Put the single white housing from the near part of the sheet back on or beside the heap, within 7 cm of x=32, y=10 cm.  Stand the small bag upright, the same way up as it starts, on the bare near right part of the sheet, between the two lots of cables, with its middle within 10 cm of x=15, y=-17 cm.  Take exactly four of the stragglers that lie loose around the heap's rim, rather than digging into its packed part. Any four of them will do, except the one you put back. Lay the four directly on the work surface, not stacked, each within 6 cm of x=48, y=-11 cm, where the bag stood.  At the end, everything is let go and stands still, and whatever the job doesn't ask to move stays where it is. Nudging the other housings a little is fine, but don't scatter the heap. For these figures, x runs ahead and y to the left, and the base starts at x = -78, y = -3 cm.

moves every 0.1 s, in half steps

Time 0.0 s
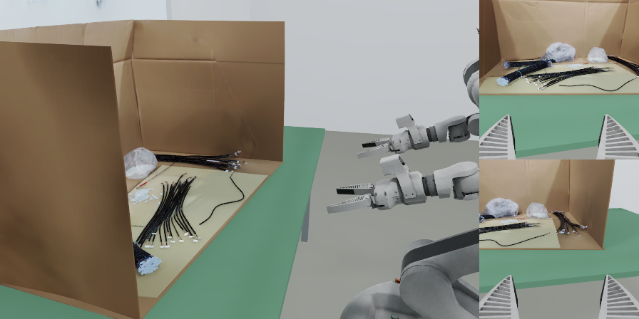C520 R615639659413536535537500593119e759589581 L565637540413534537539500592119e718587477 E500530

B505502502 E499501
B509504503
B514506504
B518507505
B520509505
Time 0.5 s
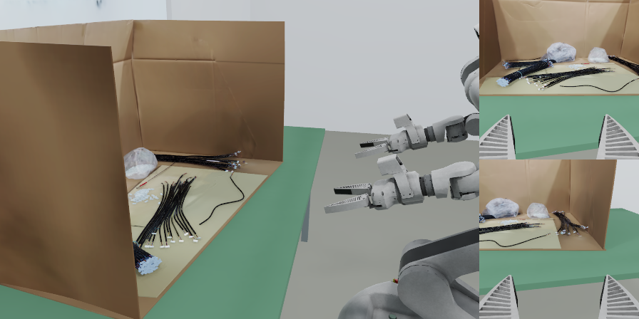C520 R612639659413536534537500593119e756589581 L563637540413534536539500592119e717587478 E500530

B520509505
B520509506
B520509506
B520509506
B521510506
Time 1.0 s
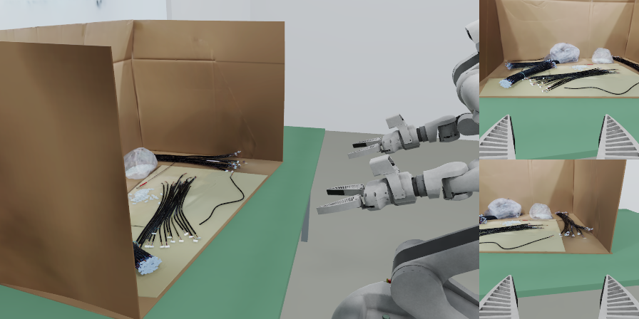C520 R605639658413536533536500593119e750589582 L557637538413534535537500593119e712587478 E500530

B521510505
B521510505
B521510505
B521509506
B520509506
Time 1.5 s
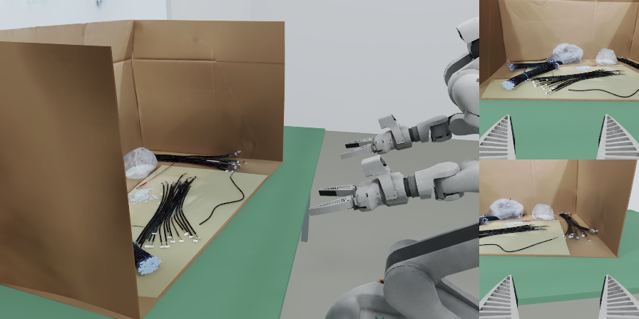C520 R598639657412536532534500594119e744589583 L551637536412534534536500593119e707587479 E500530

B520509506
B520509506
B521510505
B521510505
B521510505
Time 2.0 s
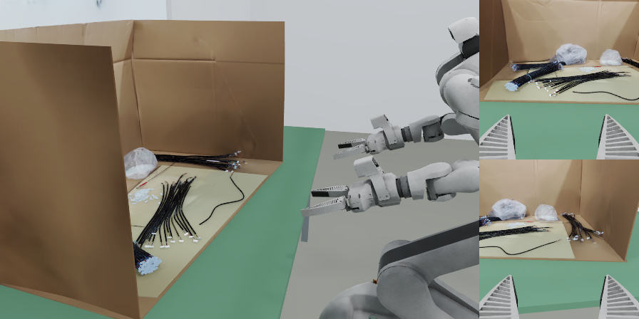C520 R590639656412536531533500594119e738589584 L546637535412534533535500594119e702587479 E500530

B521510506
B521509506
B520509506
B520509506
B520509505
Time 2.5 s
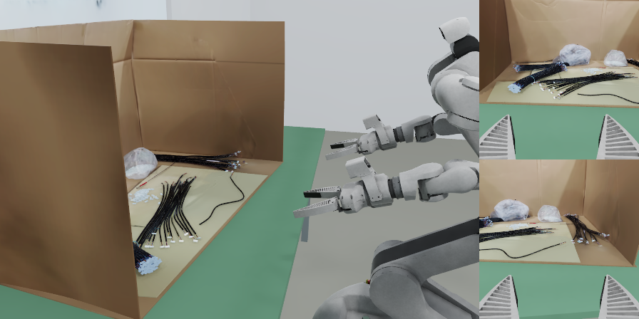C520 R583639654411536530532500595119e731589585 L540637533411534532534500594119e697587479 E500530

B521509505
B521510505
B521510506
B521510506
B521510506
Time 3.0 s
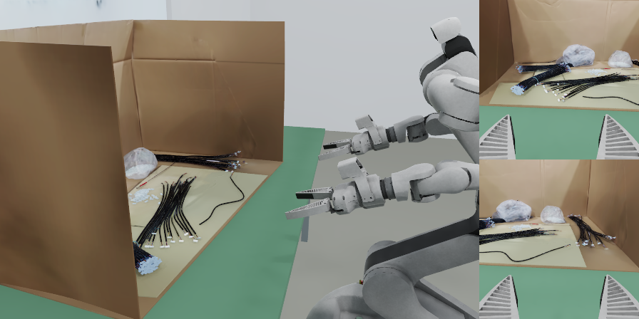C520 R576639653411536528531500595119e725589585 L534637531411534530532500595119e692587479 E500530

B521509506
B520509505
B520509505
B520509505
B521509506
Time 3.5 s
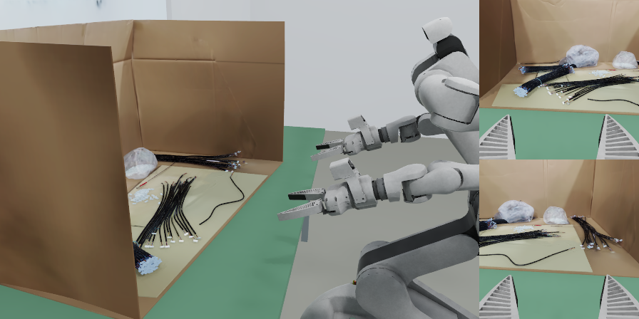C520 R569639651411536527529500596119e719589586 L529637529411534529531500595119e687587479 E500530

B521509506
B521509506
B521510506
B521510505
B521510505
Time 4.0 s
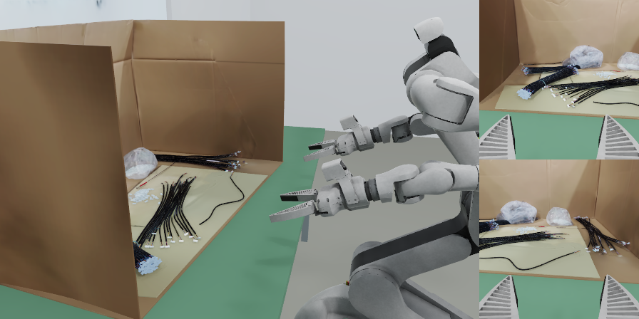C520 R561639650410536526528500596119e712589586 L523637527410534528530500595119e682587480 E500530

B521509506
B521509506
B520509506
B520509506
B520509505
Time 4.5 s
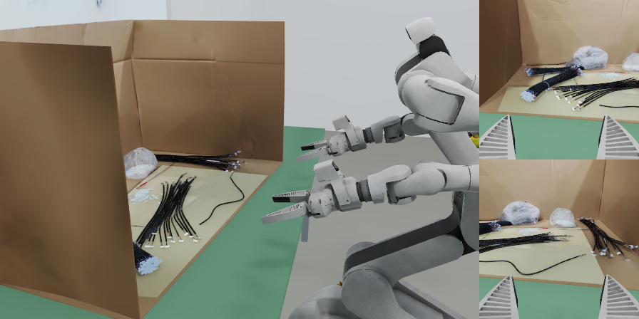C520 R554639648410536525527500596119e706589587 L518637525410534527529500596119e678587480 E500530

B521509505
B521509505
B521510505
B521510506
B521510506
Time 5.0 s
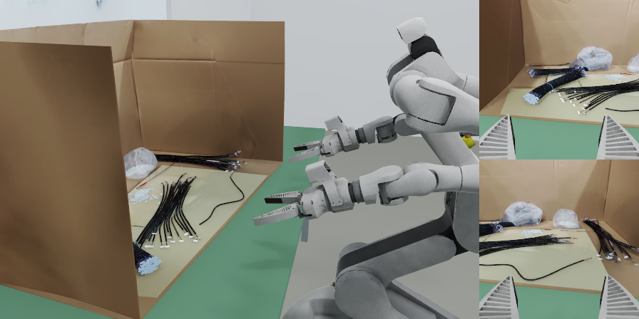C520 R547639646410536524525500597119e700589587 L512637522410534526527500596119e673587479 E500530

B521509506
B521509506
B521509506
B521509505
B520509505
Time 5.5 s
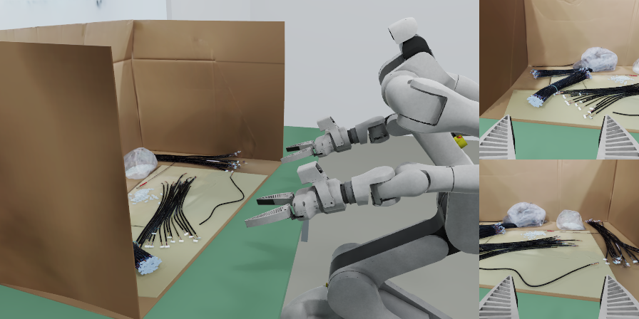C520 R540639645409536522524500597119e693589587 L507637520409534524526500597119e668587479 E500530

B520509505
B520509506
B521509506
B521509506
B521509505
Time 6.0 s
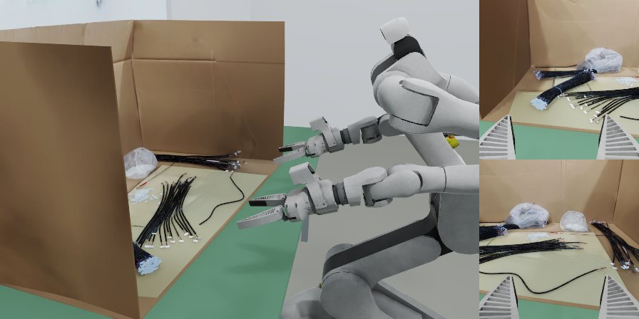C520 R533639643409536521523500597119e687589587 L502637518409534523525500597119e663587479 E500530

B521510505
B521510505
B521510506
B521509506
B521509506
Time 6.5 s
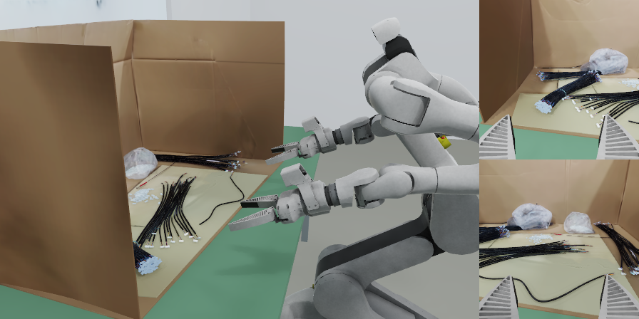C520 R526639641409536520522500598119e681589587 L497637515409534522523500597119e658587479 E500530

B521509506
B521509505
B521509505
B521509505
B520509506
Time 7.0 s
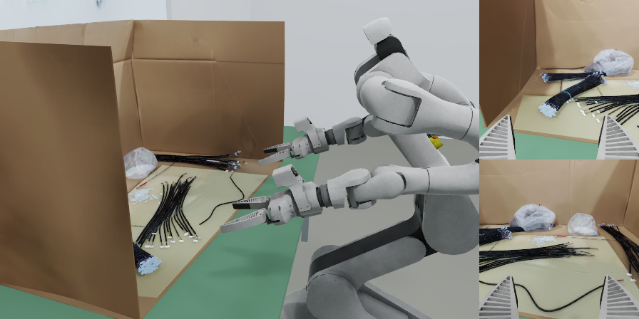C520 R519639639408536519520500598119e674589587 L491637513408534521522500598119e653587478 E500530

B520509506
B520509506
B521509505
B521509505
B521509505
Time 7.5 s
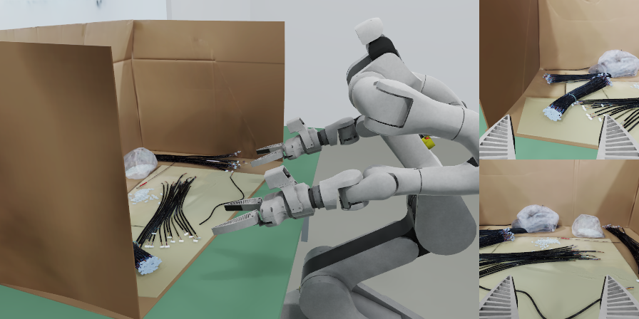C520 R512639636408536517519500598119e668589587 L485637510408534519521500598119e648587478 E500530

B521509506
B521509506
B521509506
B521509506
B521509505
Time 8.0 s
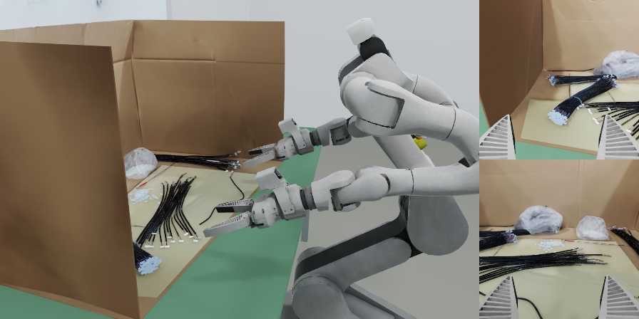C520 R505639634408536516517500598119e662589587 L480637507408534518519500598119e643587478 E500530

B521509505
B521509505
B521509506
B521509506
B521509506
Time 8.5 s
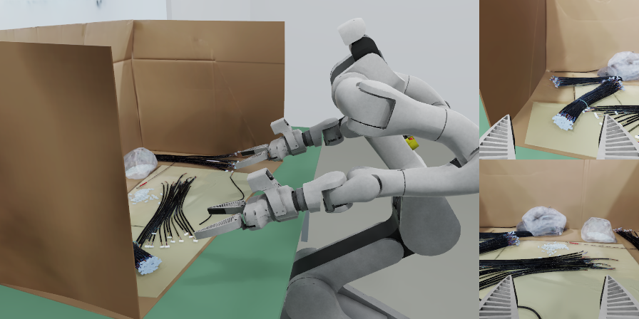C520 R498639632408536515516500599119e655589587 L475637505408534517518500598119e638587477 E500530

B521509506
B521509505
B521509505
B520509506
B520509506
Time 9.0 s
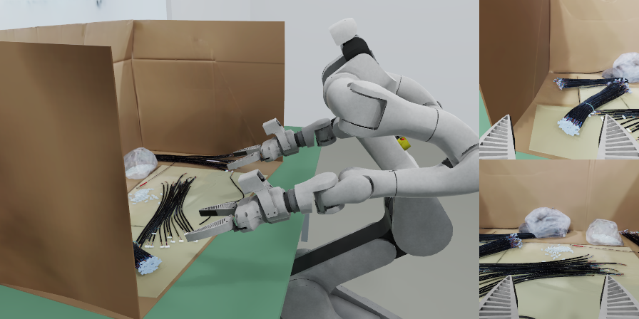C520 R491639629408536514515500599119e649589586 L470637502407534516517500599119e633587477 E500530

B520509506
B521509506
B521509505
B521509505
B517507504
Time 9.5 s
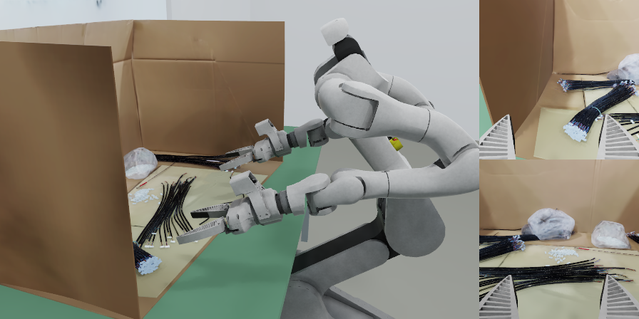C520 R484639626407536512513500599119e643589586 L465637499407534514515500599119e629587476 E500530

B512505503
B507504501
B505502501
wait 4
B503506504
B504511508
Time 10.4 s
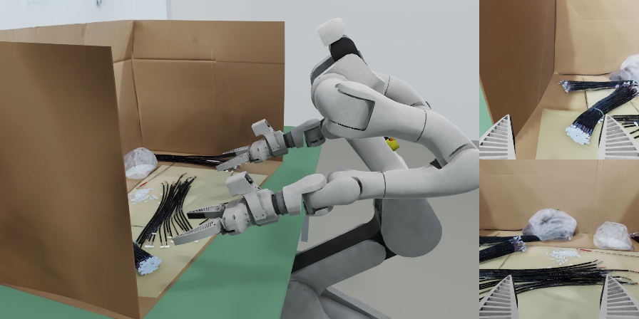C520 R481639625407536512513500599119e640589586 L463637498407534514515500599119e627587475 E500530

B505515512
B506518514
B506519514
B506520514
B506520514
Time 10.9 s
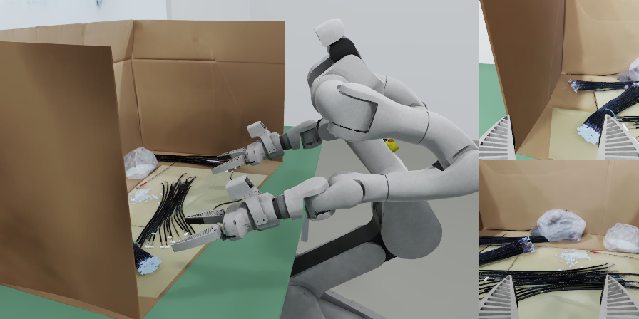C520 R477639618407536509510500600119e637589584 L463637490407534511512500599119e628587473 E500530

B505520514
B505520515
B505520515
B505520515
B504520514
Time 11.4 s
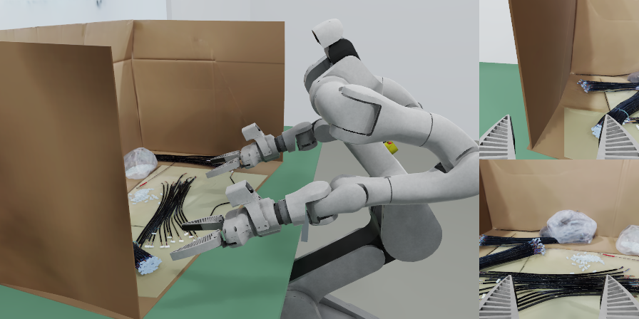C520 R473639610407536506506500600119e634589581 L463637482406534508508500600119e628587471 E500530

B504520514
B503520514
B503520515
B502516510
B501512506
